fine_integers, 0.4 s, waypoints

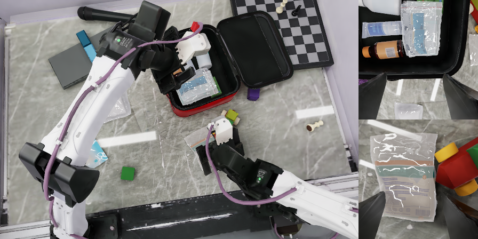R 184 -115 24, 57 30 -77, 33 -93 -12, 84. L 407 -25 167, 11 -57 -82, -98 -21 2, 84. Camera 146 -5 767, 20 -2 -98, -14 -99 -1
18424,-11461,2370,-27232,-4082,-9452,8419,40659,-2523,16661,20812,-16678,6427,8398

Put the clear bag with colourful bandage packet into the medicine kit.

17953,-9094,2575,-27179,-4254,-8917,8500,39341,7035,16420,20882,-17180,6157,8494
